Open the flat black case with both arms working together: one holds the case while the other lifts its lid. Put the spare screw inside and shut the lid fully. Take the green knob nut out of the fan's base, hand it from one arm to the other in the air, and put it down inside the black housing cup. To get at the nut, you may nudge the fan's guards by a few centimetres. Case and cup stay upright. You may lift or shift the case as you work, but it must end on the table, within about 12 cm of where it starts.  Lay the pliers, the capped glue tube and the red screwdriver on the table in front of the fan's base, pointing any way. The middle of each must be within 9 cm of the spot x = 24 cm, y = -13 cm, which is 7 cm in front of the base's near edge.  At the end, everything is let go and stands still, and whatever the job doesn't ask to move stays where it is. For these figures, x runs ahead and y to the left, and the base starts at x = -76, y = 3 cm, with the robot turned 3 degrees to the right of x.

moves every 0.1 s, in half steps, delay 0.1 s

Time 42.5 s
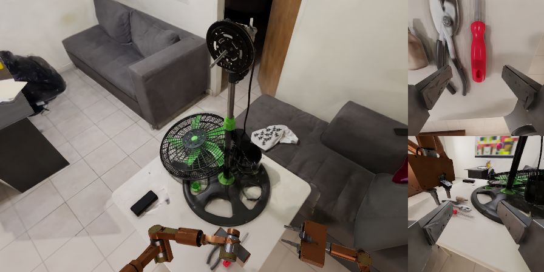C551 R580752318410521539540499592050e659775216 L520776306509599492572488432078e440744316 E500560

L418436547481496470506
L418436545485492467500
L420436544489490467500
L452464527494494481500
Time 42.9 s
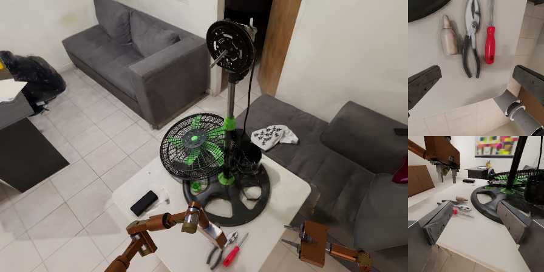C551 R580752318410521539540499592050e659775216 L503762315533592480569462438083e419749321 E500560

L487492509
hold
hold
L498502502500500498500e494504497
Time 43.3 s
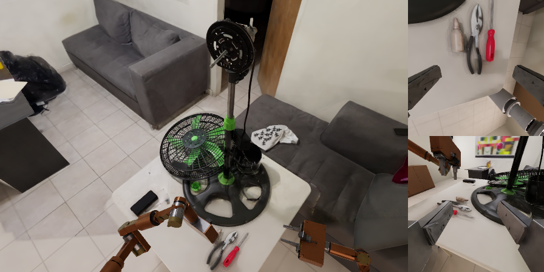C551 R579752319410521539539499592050e659775217 L500761316536591480569460439083e411751320 E500560

L497510508497500490500e477518488
L492520519496498480500e455536472
L481528534499494474500e433552456
L466538547501492470500e414560440
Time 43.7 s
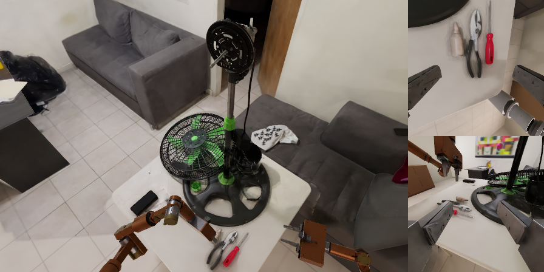C551 R580752319410521539539499592050e659775217 L499764320548585480563450441083e403757314 E500560

L448544559507488467500e396562426
L425548576515482466500e385558411
L398552584521480470500e375552396
L370550591530476479500e370536388
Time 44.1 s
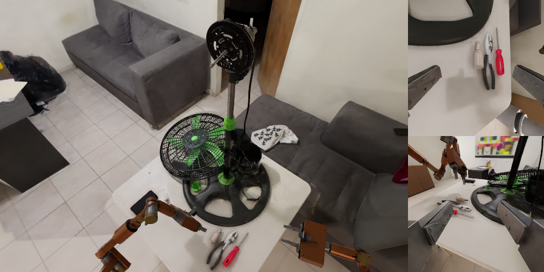C551 R580752318410521539540499592050e659775217 L484773337570571495555442440083e380768296 E500560

L346546592539476486500e370520382
L326540586544478496500e372504380
L312528575547478505500e380486383
L313514563548482513500e389472392
